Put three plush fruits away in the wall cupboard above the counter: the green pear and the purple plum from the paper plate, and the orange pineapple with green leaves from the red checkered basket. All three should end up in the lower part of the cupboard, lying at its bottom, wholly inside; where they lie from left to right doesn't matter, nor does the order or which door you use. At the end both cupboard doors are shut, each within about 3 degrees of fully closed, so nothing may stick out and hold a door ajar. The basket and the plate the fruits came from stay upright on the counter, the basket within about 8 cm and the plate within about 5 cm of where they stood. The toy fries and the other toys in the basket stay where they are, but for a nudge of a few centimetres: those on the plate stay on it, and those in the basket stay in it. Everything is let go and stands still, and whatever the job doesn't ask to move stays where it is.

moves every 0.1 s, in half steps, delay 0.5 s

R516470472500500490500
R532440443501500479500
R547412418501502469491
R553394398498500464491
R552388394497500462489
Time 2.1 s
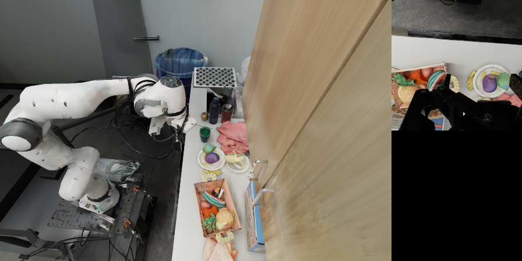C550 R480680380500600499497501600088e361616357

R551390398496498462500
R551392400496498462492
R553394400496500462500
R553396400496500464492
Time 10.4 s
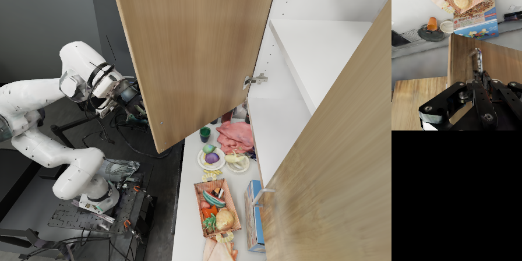C550 R467620357570560462547501588009e316641381

R467496637503534497491
R477496634503534497491
R482498631504534499491
R490498621504532499491
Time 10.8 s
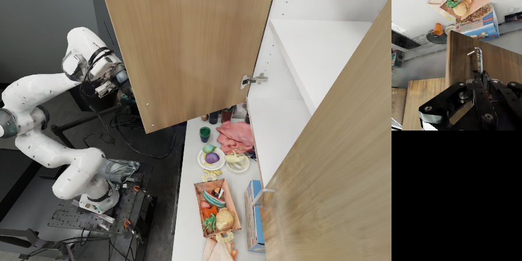C550 R457620379566558452558501582009e313648389

R495498614506530501491
R501498602506528501491
R505498595506526501491
R506498583506524501491
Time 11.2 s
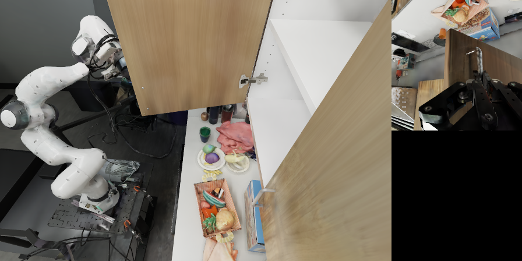C550 R451620402560557444567501574009e319650399

R507498574506522501491
R508498562508520500491
R506498552508518498491
R504498538506514499491
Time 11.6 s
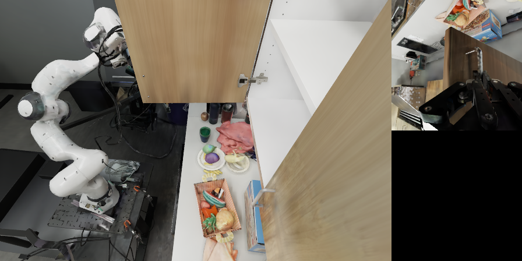C550 R451620420554556437575502566009e331650408

R502498528506512499491
R500498516506510499491
R498498509506508499491
R497498503505508497519
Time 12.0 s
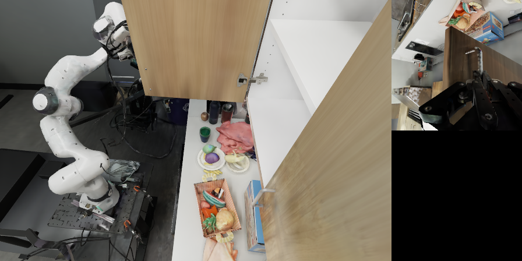C550 R453620431549556433580502560009e342649414

R496498499505508497519
R495498497503508497518
R496502493503510497510
R498504492503510497500
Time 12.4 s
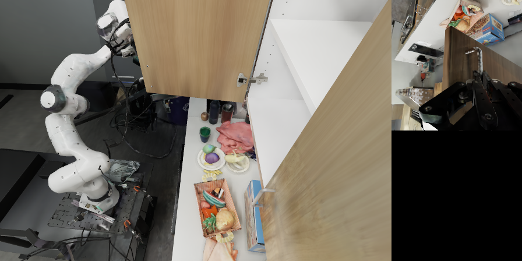C550 R453620435547557432581502558009e349648416

R498502492502508498500
R499500494
R497498497
hold
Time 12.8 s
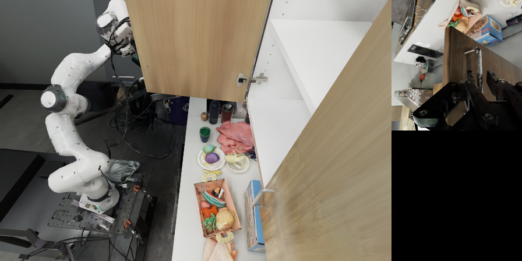C550 R453620436547558433581501558027e350648416

hold
hold
hold
hold
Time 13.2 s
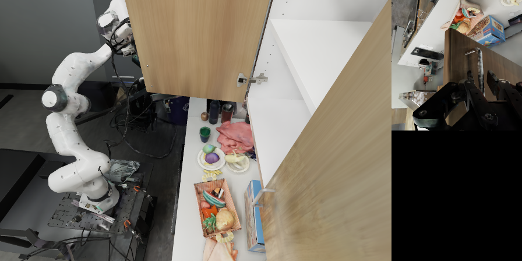C550 R453620435545559433583500556028e351647416

hold
hold
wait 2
R481488517
R462476533
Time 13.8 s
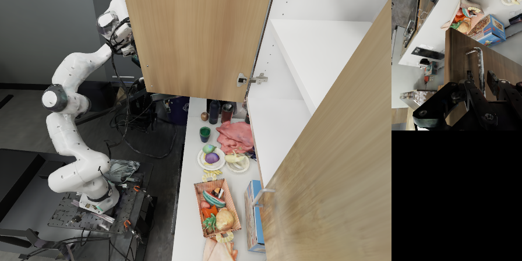C550 R453620435545558432583500555028e351647416

R427466551503492503500
R403460559508482506500
R406480540513474511500
R420502518516466517500
R429524495519460522500
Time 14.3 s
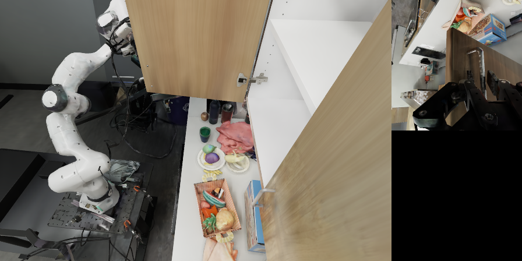C550 R452620436545558432584500555028e351647416

R438540481522456526500
R446552469523454528500
R451562458523452528500
R462566439522452526513
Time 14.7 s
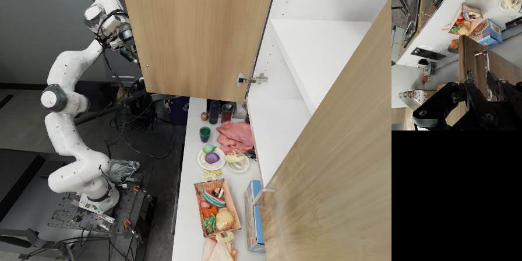C550 R439615443548560436580500560028e349645413

R468568423520452524513
R481570396519454522526
R490572375517454521517
R507580359517454519534
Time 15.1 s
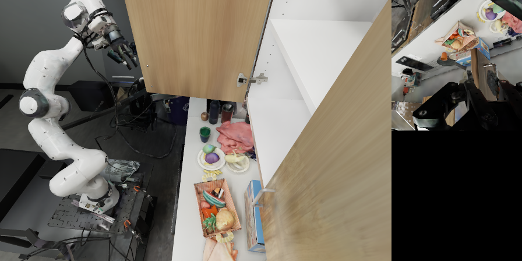C550 R427617440551570451568502573028e334642402

R519586350516452517526
R543606365514446515528
R560620384513442513520
R581636424510440510512
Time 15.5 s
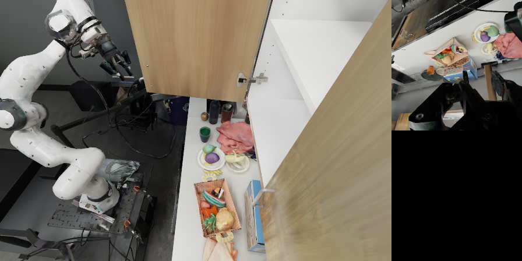C550 R423625428550581467551504586045e319640385

R595644456508440506500
R603646483507440505500
R606644499507440505500
R608640506509440504500
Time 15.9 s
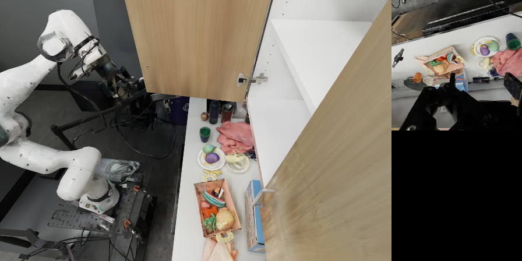C550 R427635407545587481530505595080e310641369

R611638510510440506500
R613636511510440506500
R613634511510440506500
R614632513510442506500
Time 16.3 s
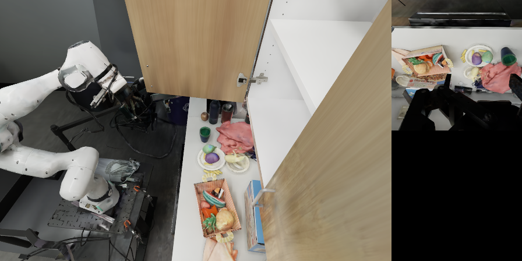C550 R442656400544590493502507600088e310640359

R614628513510442506500
R611622512510446506500
R609618510510448506500
R607610511509452504500
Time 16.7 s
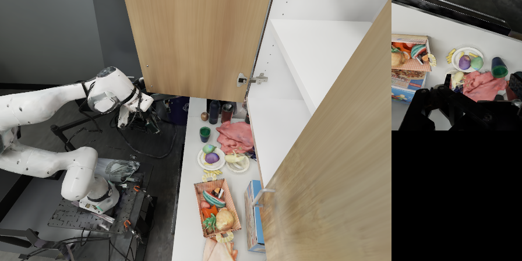C550 R459676400541591504473508596088e320631355

R609602510507456505500
R610594516507458503500
R614590522507458503500
R619590537506456501500
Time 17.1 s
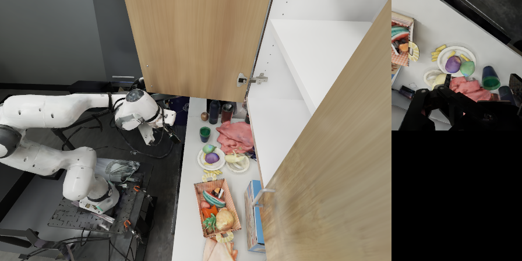C550 R475697401534593515447506584088e341621352

R626590550506454501500
R625584564504456499500
R625578572504458499500
R610562568504464499500
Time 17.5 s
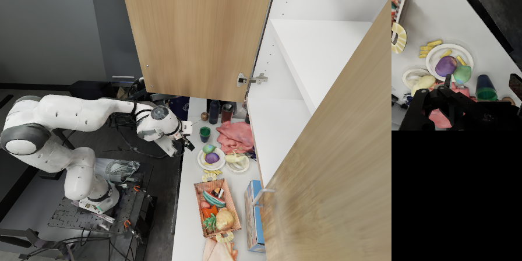C550 R488714402525594522428503569088e365616354

R596548560506468501500
R573528543506476501500
R558512528506484499500
R540496512506492499500
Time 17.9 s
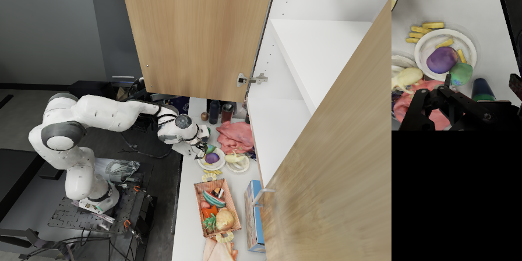C550 R503729410517595527413501549088e389619360

R525486501506496499500
R515480495505498497500
R510478492505500497500
R508480490505502497500
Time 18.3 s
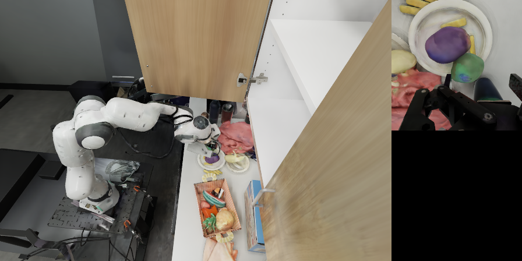C550 R514739420510595529406500534088e406627366

R508480488505502497500
R505482487
R503486487
R500488490
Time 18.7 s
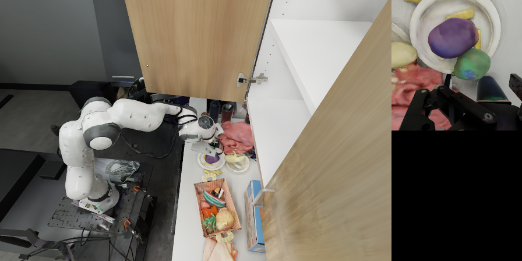C550 R517740422509595529405499531088e410629368

R495494495
R493498497
R491502498
R491504498
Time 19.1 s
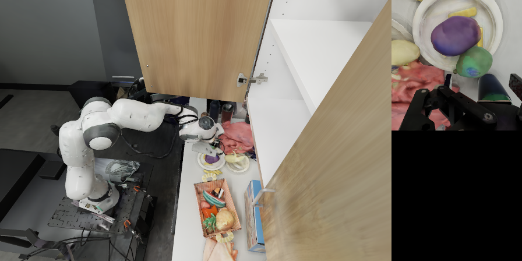C550 R519739422510594531405500531088e410629367

R494502499
hold
hold
hold
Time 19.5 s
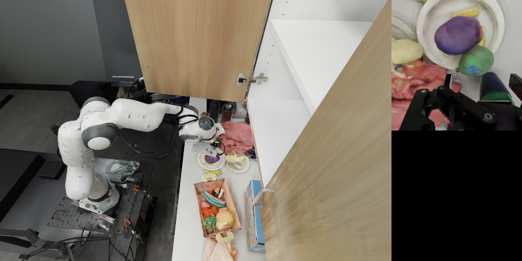C550 R519737421511594532405500532088e410629367

hold
hold
hold
R504524509
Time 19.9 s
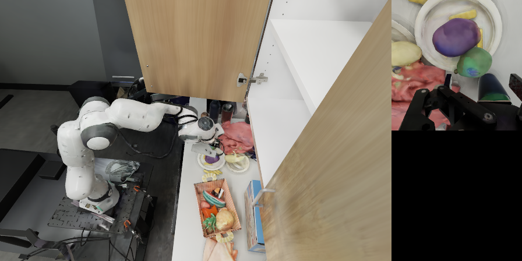C550 R518738421510594532405500532088e409628367

R508548519
R512568526
R520584532
R524586532
R525580531
R527564527
R528552526
R528538524
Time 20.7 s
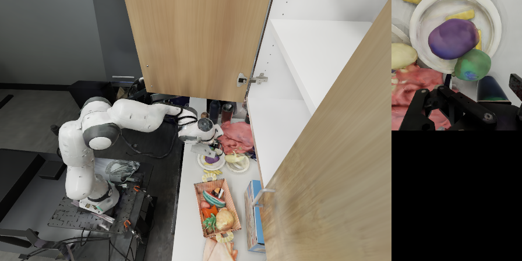C550 R517742422510594532405499532088e411630368

R527530521
R527520519
R524514515
R523510513
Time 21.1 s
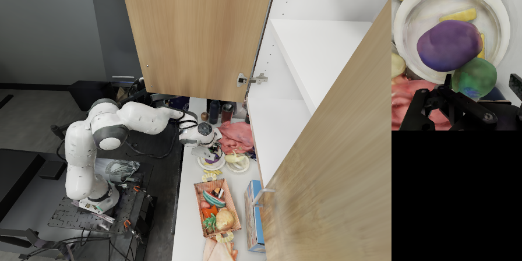C550 R517753425509595531405499532088e416634370

R522510514
R522510514502500498460
R521510512502500498460
R519510510502500498460
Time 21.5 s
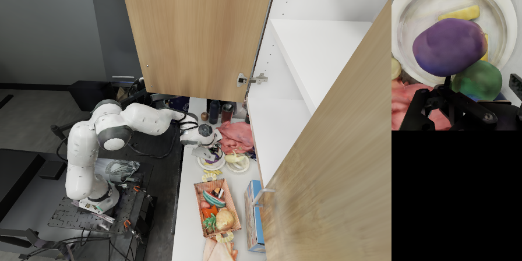C550 R518757426509595531405499532088e418635371

R512510508502500500460
R507506505500500500460
R502504502500500500460
R500504500500500500460
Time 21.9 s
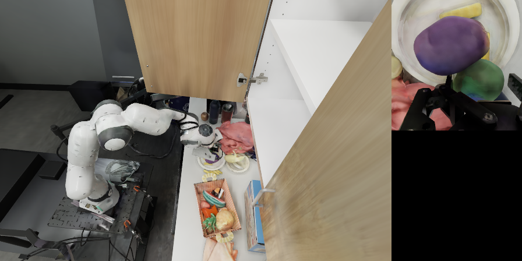C550 R519757427510595531405499532080e418636371

R498502498500500500460
R498478498
R497454497
R492426490
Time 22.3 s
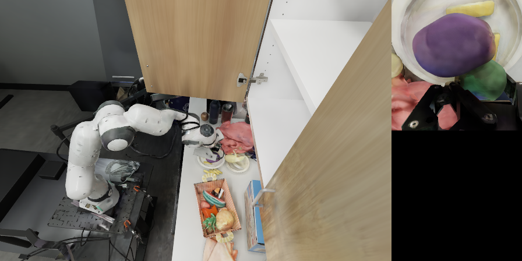C550 R521758428510594532405500532064e420637372

R481404480
R471400470
R464406459
R462430457495502505490
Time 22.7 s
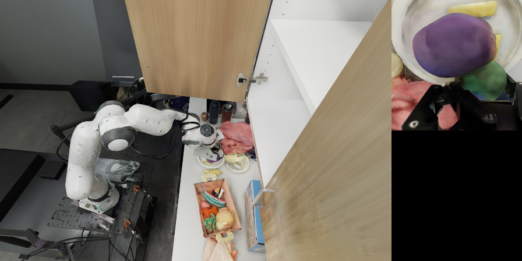C550 R522757428511594532405500532064e420637372

R460450458493502506490
R463472465493502506490
R469484470493502506490
R472490474493502506490
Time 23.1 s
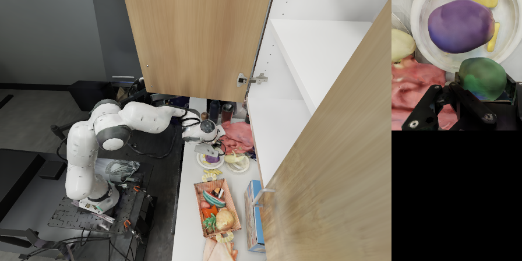C550 R523747428512593534405501531064e417634370

R473490473493502506490
R476490475493502506490
R476488475493502506490
R479488478495502503490
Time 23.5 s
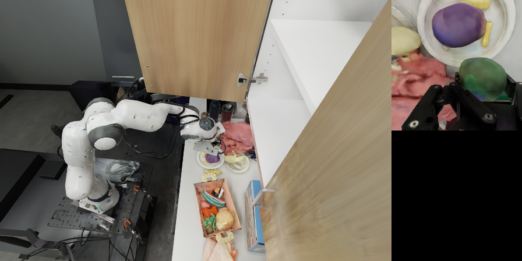C550 R521740426512593535405501531064e413631368

R484488485
R490494492
R495498497
hold
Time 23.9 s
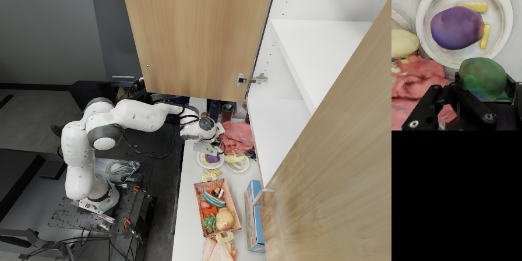C550 R520740425511594534405500530064e412630368

R502504502
R505504503
R505502503
R505502503
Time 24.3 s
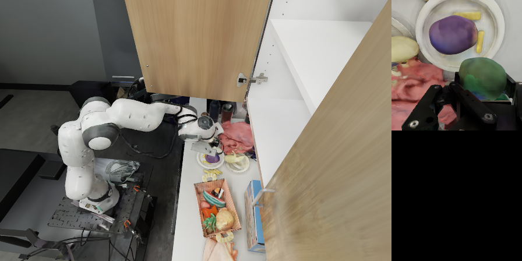C550 R518739423510594532405500531064e410629367

R505502503
R505502503
R505502503
R505502503
R505502503
R505502503
R505502503
R505502503
R507500503
R505500503
R505500503
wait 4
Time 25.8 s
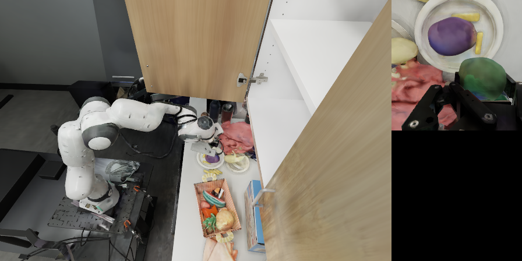C550 R517739423510594532405500531064e410629367

hold
R486464474503508497490
R472426447505514493490
R463392418510526490490
R452370398513534487490
R451362390515540486490
R451364390517542484490
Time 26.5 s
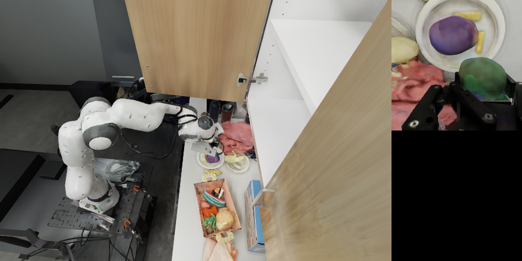C550 R518739423511594532405500532064e409628367

R459366399517544484490
R466370405517544484490
R476370413517542486490
R485370417519542485490
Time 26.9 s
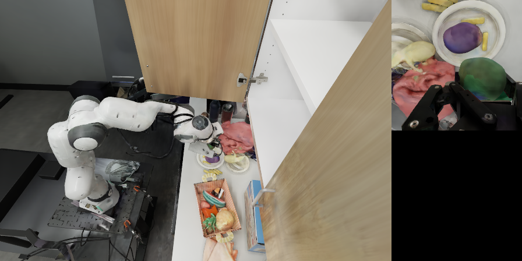C550 R519725413520592533409505542063e400623362

R494370417517542486490
R498370418517542484490
R502372418517542484490
R504372417515542484490
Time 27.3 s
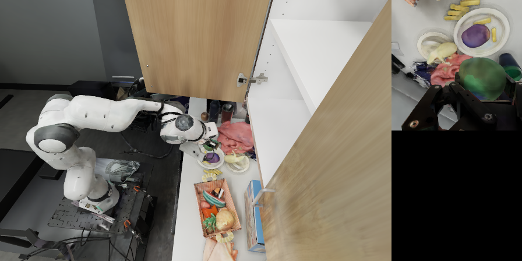C550 R518704398536587533421510560063e383617356

R508372416515544484490
R510370418515544484490
R513368419515542484490
R515370421515542484490
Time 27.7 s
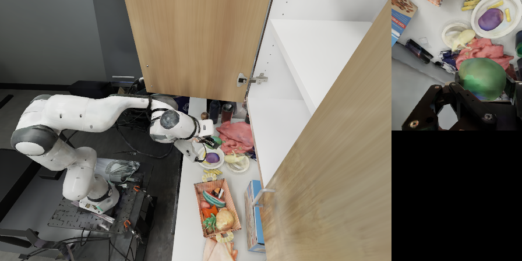C550 R520683387551580532436511576063e372616353

R517370422513542485490
R519370422513542485490
R530372424513540485490
R540374423515540486490
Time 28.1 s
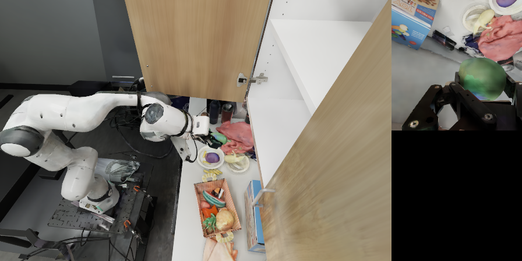C550 R523662374565572525455510589063e365616352

R570392429514536489490
R600410436512530491490
R619446455507520496490
R626474468506514499490
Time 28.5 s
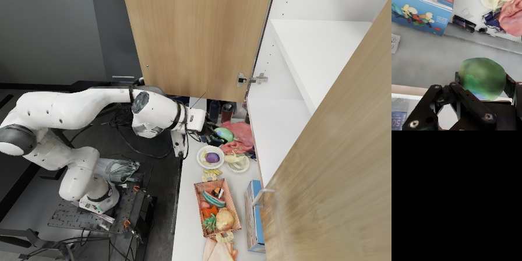C550 R527641363575564515475506597063e362616353

R622490477504508501490
R617496482502506502490
R611496485
R592496490
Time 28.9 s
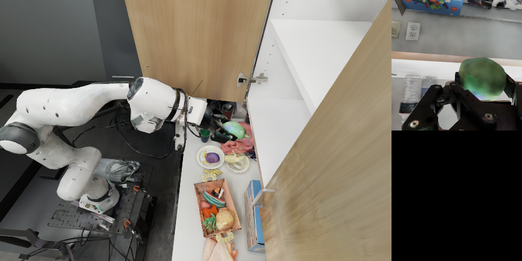C550 R534624353582557505492502600063e367616354

R590498490
R584498489
R568496491
R560504493
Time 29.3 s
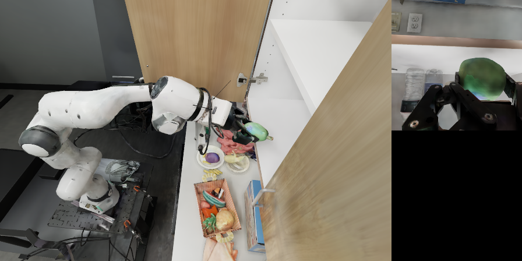C550 R551622350583556503497501600063e384617353

R550510495
R544514496
R530510497
R522512499
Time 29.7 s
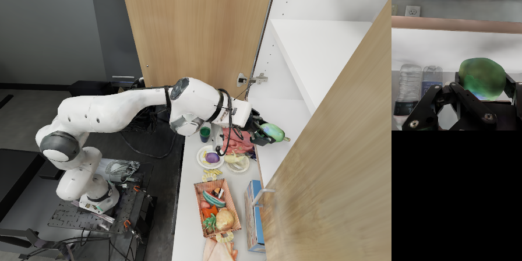C550 R564623349583555502497501600063e396621351

R514514499
R510516500
R508518500
R504514501
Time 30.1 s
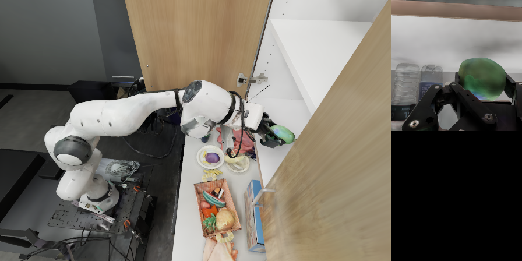C550 R571624349583555502497501600063e404624350

R506514501
R506514501
R504510501
R504506501
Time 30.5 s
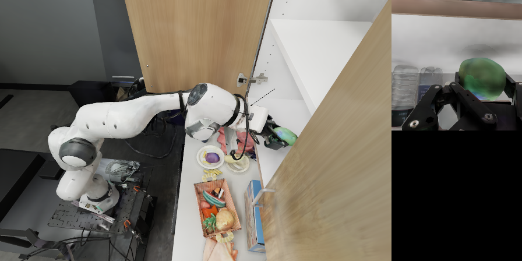C550 R574626348583555502497500600063e407626350

R502502502500500500521
R502500502500500500521
R502500502500502500521
R502500500500502500515
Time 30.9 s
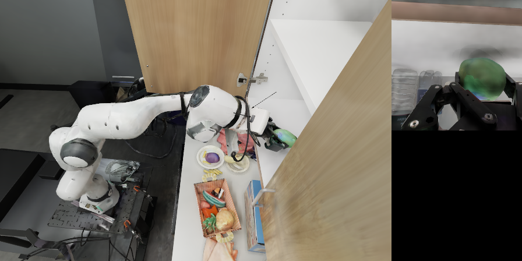C550 R574628348583556502497500600063e408626349

R502500500502502500506
hold
hold
hold
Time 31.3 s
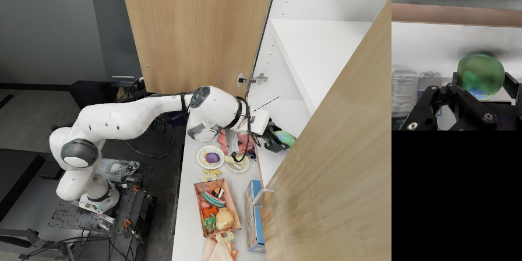C550 R575629348582556502497500600074e408626349

hold
hold
R475488499
R449474501
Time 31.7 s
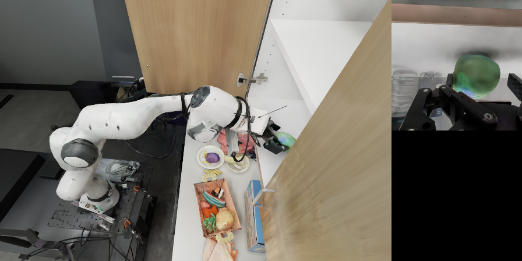C550 R575629348583556502498500600084e408627349

R402464502
R357460502
R324478503
R306502505
R302540512500498508500
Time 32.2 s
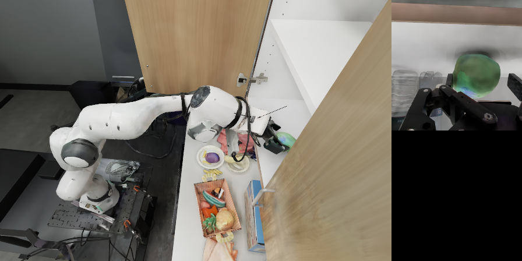C550 R575628348583556502498500600084e407626350

R303572516498498511500
R331614532499498515500
R357646547498500519500
R395670563500502520500
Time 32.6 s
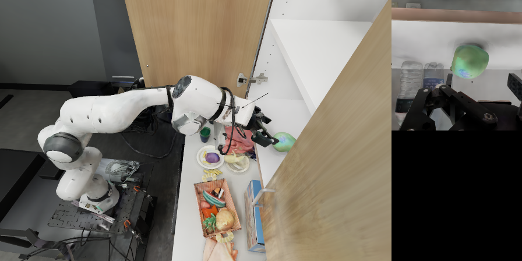C550 R561620349584554501499499600084e395621351

R426680570501504522500
R446680568499506525500
R454674562499508525500
R460668558499510525500
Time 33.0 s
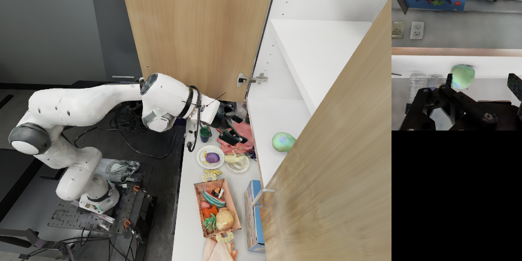C550 R539626353581558501499499600084e373616355

R466664557499510523500
R470666558499508523500
R474666559499508525500
R476666559499508525500
